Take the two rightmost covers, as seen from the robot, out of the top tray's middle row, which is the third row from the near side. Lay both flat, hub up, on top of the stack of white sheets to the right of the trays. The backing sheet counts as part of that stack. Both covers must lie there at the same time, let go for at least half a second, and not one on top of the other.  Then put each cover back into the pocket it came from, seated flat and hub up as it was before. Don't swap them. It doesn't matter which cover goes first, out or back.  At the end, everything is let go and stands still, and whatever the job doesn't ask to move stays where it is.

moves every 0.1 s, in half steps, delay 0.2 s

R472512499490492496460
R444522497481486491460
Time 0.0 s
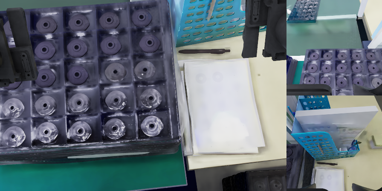C573 R554634323494568573600499509073 L448629312491565576600503509073

R450522496481488491466
R443538491473486490487
R446546483468488487508
R454542486470490487500
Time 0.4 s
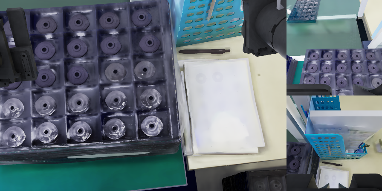C573 R546634324489571570598497518023 L448629312491564576600503509073

R440546482468486485500
R441548478464486484500
R450540482470490485500
R446544481468488485500
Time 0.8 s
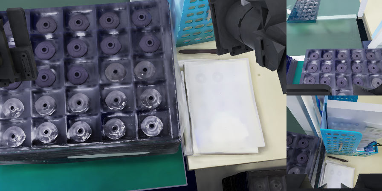C573 R536638323488579560596495527027 L448629312491564576600503509073

R445548477464488482500
R453542480470488483500
R447550479468486483500
R447554475464486482500
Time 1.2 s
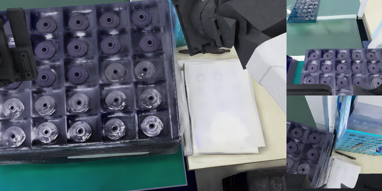C573 R525642323487586549593493537027 L448629312491564576600503509073

R457544481468488483500
R455550478468488483500
R462550473468488483500
R461548475470488485500
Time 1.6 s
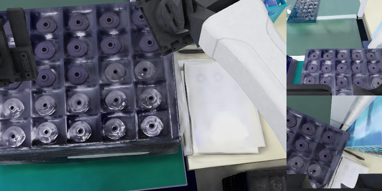C573 R515647323489592538588492546027 L448629312491564576600503509073

R471542477476490488500
R480540474478492488500
R485536477479494490500
R483534481481494491500
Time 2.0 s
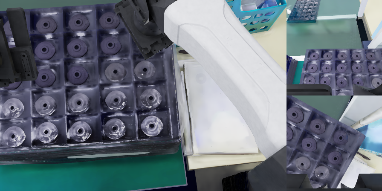C573 R509652322492596528585492552027 L448629312491564576600503509073

R483534483483494493500
R485534481483494493500
R487532482485494493500
R486530484485494493500
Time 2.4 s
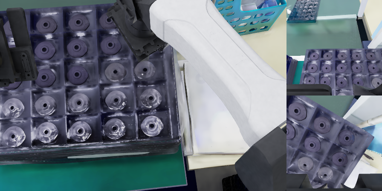C573 R507655322494597524584492554027 L448629312491564576600503509073

R486530484487494494500
R488528484487494494500
R494524485489496494500
R498520488489496494500
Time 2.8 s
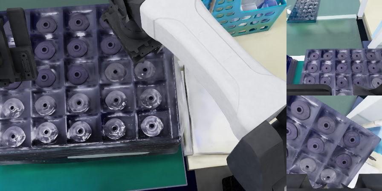C573 R505657321494598521583493556027 L448629312491564576600503509073

R500518488491498494500
R500518488490498496500
R500520488490498496500
R500518488490498496500
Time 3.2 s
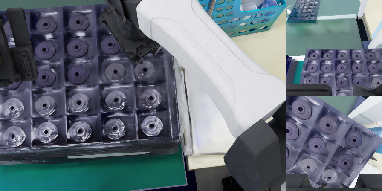C573 R504657321495598520583493556027 L448629312491564576600503509073

R500514490494498497500
R499506494
hold
hold
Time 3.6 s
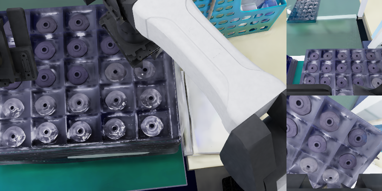C573 R504660320496599517582493557027 L448629312491564576600503509073

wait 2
R500512498498500498500
R501522496494500497500
R499528494495500495500
R497532495495498495500
R497532495495498495500
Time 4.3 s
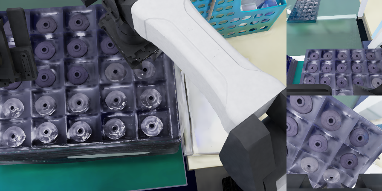C573 R504660319497599516582494557027 L448629312491564576600503509073

R496532499495500495500
R496528501
R496528501496500497500
R496522501
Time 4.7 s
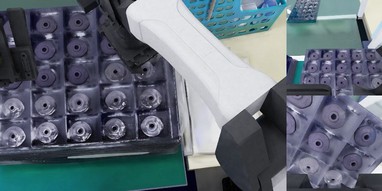C573 R504664318499599512581494558027 L448629312491564576600503509073

R495518503
R495514503
R495512503
R496512501
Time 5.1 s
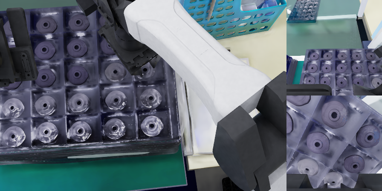C573 R504665318500599511581493558027 L448629312491564576600503509073

R496512501
R496512501
R498508502
hold
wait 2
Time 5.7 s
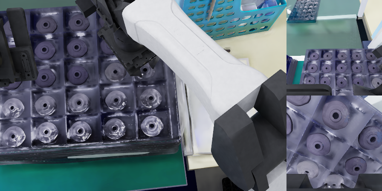C573 R504667318500599511581493558027 L448629312491564576600503509073

R498502502500500500474
R498502502500500500474
R500504502500500500485
R500504502500500500488
R500482502506500503488
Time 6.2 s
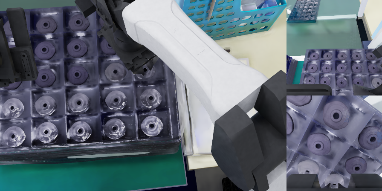C573 R503666318500599511581494559013 L448629312491564576600503509073

R499462504511500508488
R497434504516500513490
R497404504524498516490
R521408497522498516490
R544422491518498513490
R572446481513500508490
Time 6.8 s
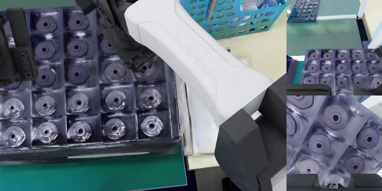C573 R503663318497599515581494558013 L448629312491564576600503509073

R586466482507500505490
R581472487508500503490
R577470488509498506490
R575468488509498506490
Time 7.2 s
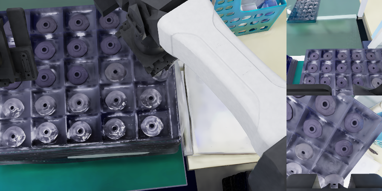C573 R513659314495598517582494558013 L448629312491564576600503509073

R582468485509500506490
R586468484505508505490
R590472482501516504490
R586474480497520504490
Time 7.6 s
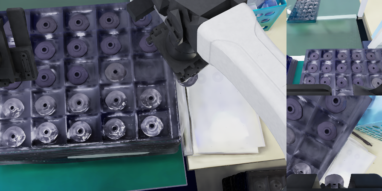C573 R525660312495598517583495556013 L448629312491564576600503509073

R581494475495524503490
R576512470492524501490
R570522469492524501490
R550536482494524501490
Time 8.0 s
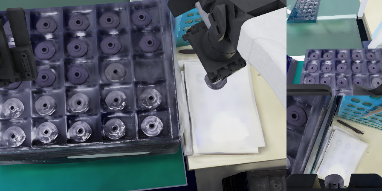C573 R539661310497599514589497545013 L448629312491564576600503509073

R534546491497526504490
R523554498500528502490
R514566502498528502490
R509574506498528502490
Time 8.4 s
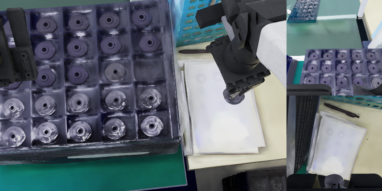C573 R548670305499600506594499533013 L448629312491564576600503509073

R507576509498528502490
R506568511502522502490
R503558517506514503490
R501546516508510501490
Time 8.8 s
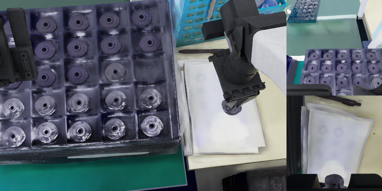C573 R550684303500600500598500522013 L448629312491564576600503509073

R501536518510506502490
R501522516510506502490
R502516514508504501490
R502512512506504501490
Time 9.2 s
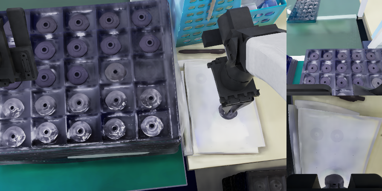C573 R550693303500600500598500519013 L448629312491564576600503509073

R502510511504504501490
R503510507
R503508505
R503510505
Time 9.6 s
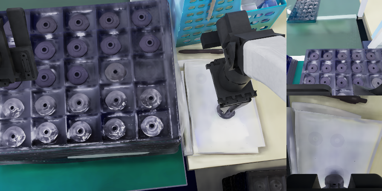C573 R550697304499600502598500519013 L448629312491564576600503509073

R504508503
R504502503
R503494505
R503492505
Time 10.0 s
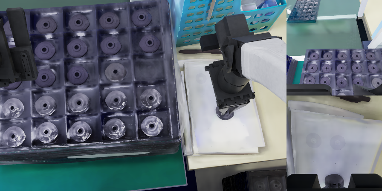C573 R550700304499600502598500519013 L448629312491564576600503509073

R503492505
R504492503
R502492502
R502492502
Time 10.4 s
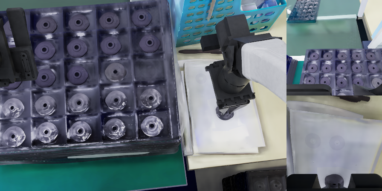C573 R550700304499600502598500518013 L448629312491564576600503509073

R502492502
R502492502
R500492502
R500492502
R500494502
R499494504
R499496504
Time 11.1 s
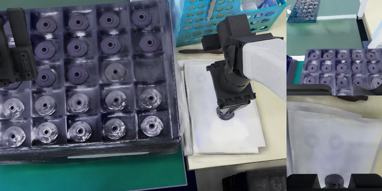C573 R550700304499600502599501517013 L448629312491564576600503509073

R499496504
R499498504
R499498504
R499500504
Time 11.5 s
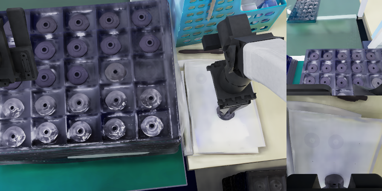C573 R550699304499600502599501517013 L448629312491564576600503509073

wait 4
R500500502500500500514
R500500502500500500514
R500498500500500500514
hold
R498468498
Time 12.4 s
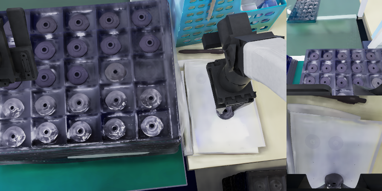C573 R550699305499600503599501517028 L448629312491564576600503509073

R498436498
R494396499
R492372499
R490364488498492500500
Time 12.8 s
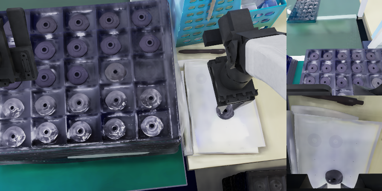C573 R550694306499600504599501517027 L448629312491564576600503509073

R488368476494482497500
R469380468492472497500
R452388472491466494500
R435420477491466494500
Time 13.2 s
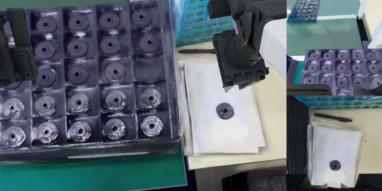C573 R548671310497599511598500520027 L448629312491564576600503509073

R428450482491470492500
R432478483489474492500
R431502489487476490500
R427514498489478490500
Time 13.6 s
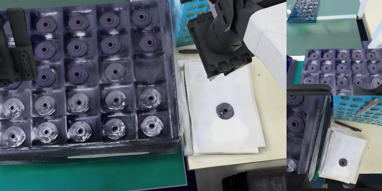C573 R535655311494599515593500537027 L448629312491564576600503509073

R422516503493480491500
R420516507497482491500
R419516509497482491500
R421516511499482492500
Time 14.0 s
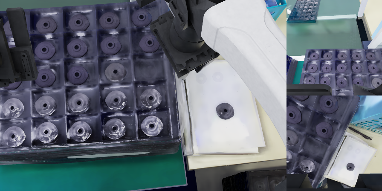C573 R522653311494599513587499549027 L448629312491564576600503509073

R421520513499482492500
R421522509497482491500
R419522509498480489500
R426526508499484492500
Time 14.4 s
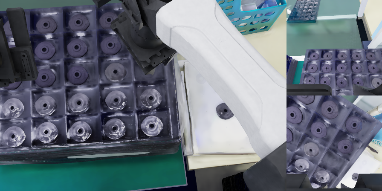C573 R507653314492598516581497559027 L448629312491564576600503509073

R438528506499488492500
R455530503499492492500
R465530504499494494500
R473530502499496494500
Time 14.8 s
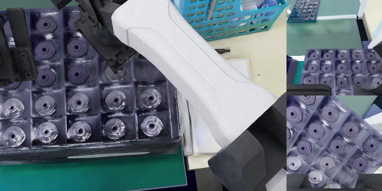C573 R494653317490598519575495566027 L448629312491564576600503509073

R482538499495498491500
R488544500493500491500
R494548499492500489500
R498550498492500489500
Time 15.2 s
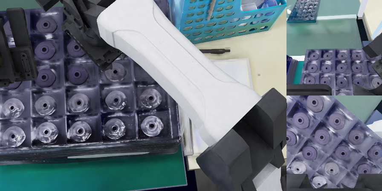C573 R489654317489597520574494567027 L448629312491564576600503509073

R496546497492500489500
R496546497492500489500
R494544497491500490500
R497538495493500491500
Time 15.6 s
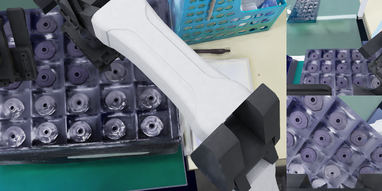C573 R489657318491598518574494567027 L448629312491564576600503509073

R499532496493500491500
R499528496495500493500
R499528496495500493500
R501530494495500493500
